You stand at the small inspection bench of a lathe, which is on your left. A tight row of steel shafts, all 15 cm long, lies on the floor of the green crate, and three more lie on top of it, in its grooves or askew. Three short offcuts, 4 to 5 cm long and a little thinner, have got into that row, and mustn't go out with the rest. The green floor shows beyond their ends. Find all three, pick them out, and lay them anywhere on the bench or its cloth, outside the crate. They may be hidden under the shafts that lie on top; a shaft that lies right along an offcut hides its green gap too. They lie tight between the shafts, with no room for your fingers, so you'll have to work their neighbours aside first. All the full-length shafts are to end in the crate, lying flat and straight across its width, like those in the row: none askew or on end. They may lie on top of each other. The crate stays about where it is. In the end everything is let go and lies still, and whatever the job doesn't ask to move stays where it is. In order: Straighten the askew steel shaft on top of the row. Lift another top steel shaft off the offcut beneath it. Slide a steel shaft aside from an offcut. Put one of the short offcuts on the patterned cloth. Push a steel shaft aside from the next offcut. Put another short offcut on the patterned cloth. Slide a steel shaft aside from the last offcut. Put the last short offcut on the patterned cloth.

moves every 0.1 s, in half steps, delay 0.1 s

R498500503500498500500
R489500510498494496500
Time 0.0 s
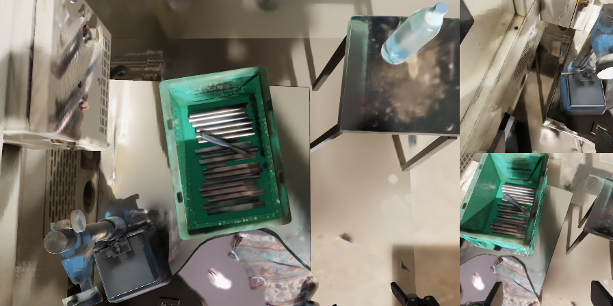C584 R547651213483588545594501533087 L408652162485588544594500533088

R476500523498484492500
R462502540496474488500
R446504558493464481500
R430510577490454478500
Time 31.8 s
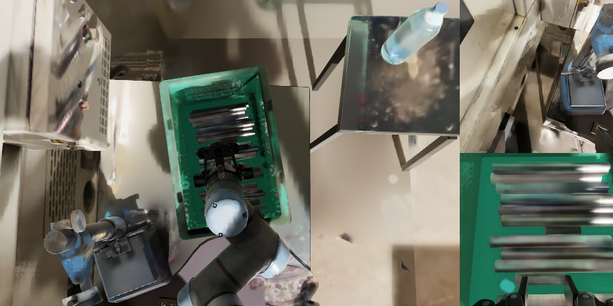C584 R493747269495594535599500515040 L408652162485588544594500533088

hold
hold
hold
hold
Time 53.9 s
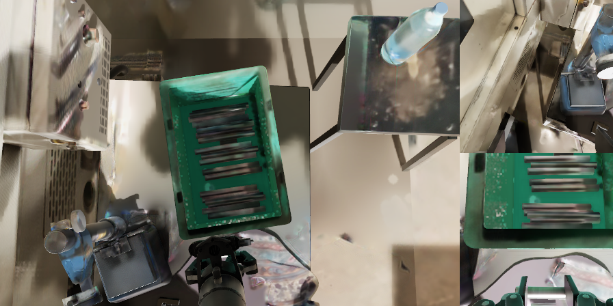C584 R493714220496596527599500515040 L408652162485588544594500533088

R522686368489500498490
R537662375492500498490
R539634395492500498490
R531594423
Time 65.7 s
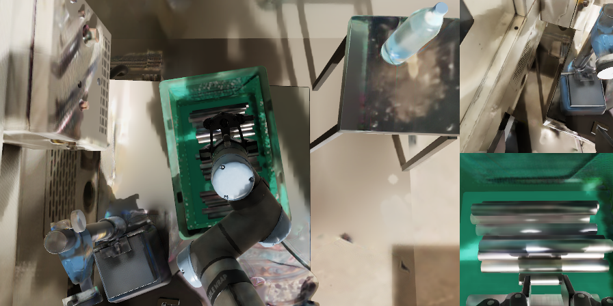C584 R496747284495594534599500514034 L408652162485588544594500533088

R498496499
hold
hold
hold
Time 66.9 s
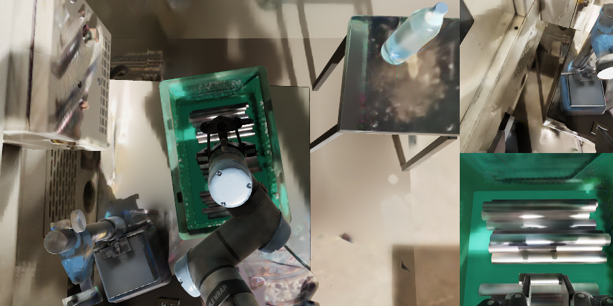C584 R495743281495594534599500514034 L408652162485588544594500533088

R489338338
R505336316
R524346304
R541354295
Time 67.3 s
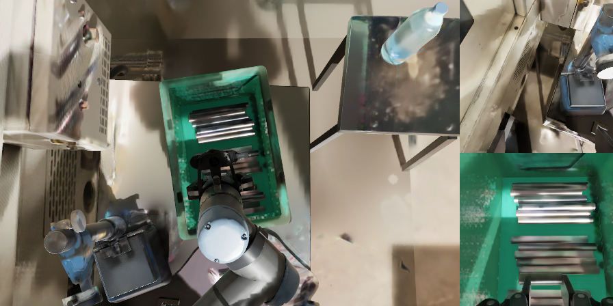C584 R493719259495594534599500514034 L408652162485588544594500533088

R551374306
R547408346
R538442396
R523468439
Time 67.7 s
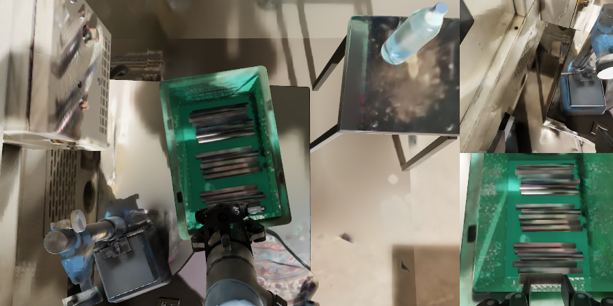C584 R497703236495594534599500514034 L408652162485588544594500533088

R513486468
R507494485
R504498493
hold
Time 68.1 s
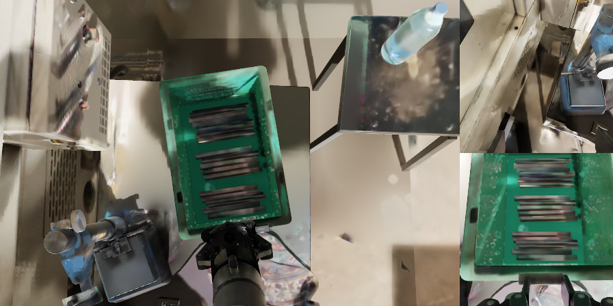C584 R500700231495594534599500514034 L408652162485588544594500533088

hold
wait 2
R492518490
R477558458496498500490
R460616412492498502490
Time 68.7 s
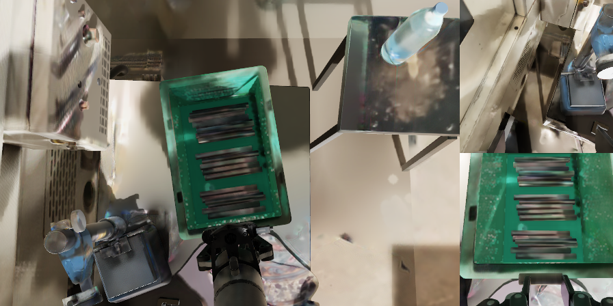C584 R500700230495594534599500514034 L408652162485588544594500533088

R452676360486498501490
R460654374487498502490
R472682342484500500490
R494694323483500497490
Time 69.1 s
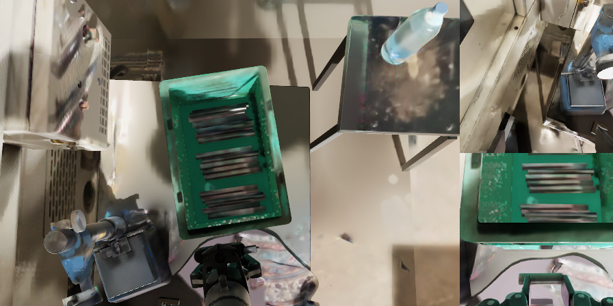C584 R495717217494595530599501515034 L408652162485588544594500533088

R500656355488500497490
R519656347488500497490
R534638361489500495490
R536614384490500496490
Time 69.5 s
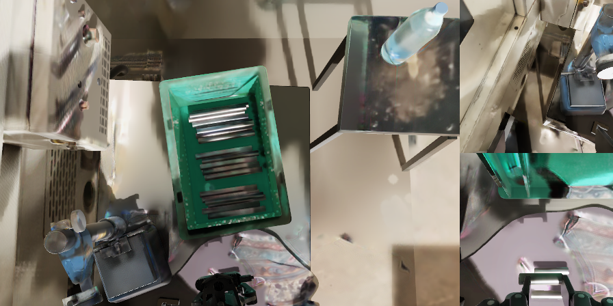C584 R494735200495597525599501515034 L408652162485588544594500533088

R530580417492500498490
R520550449
R512526472
R506514487
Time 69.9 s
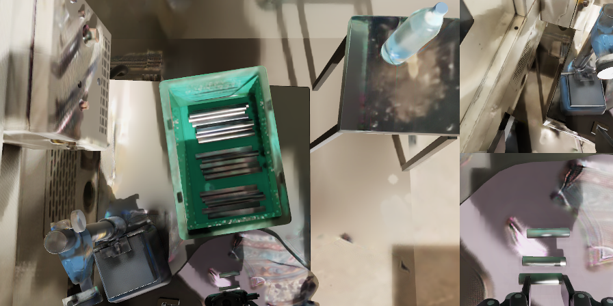C584 R498748187497598521599500515034 L408652162485588544594500533088

R501506494
R499504497
hold
hold
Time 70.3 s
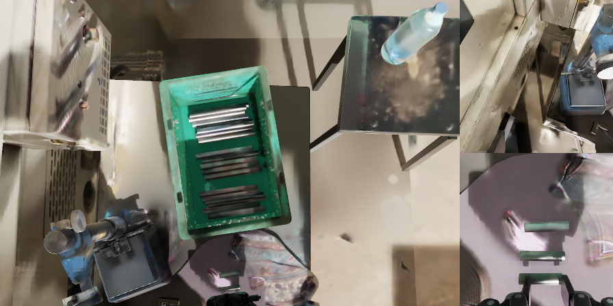C584 R498749186497598520599500515034 L408652162485588544594500533088

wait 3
R500508500
R500520500
R500524500
R502524501
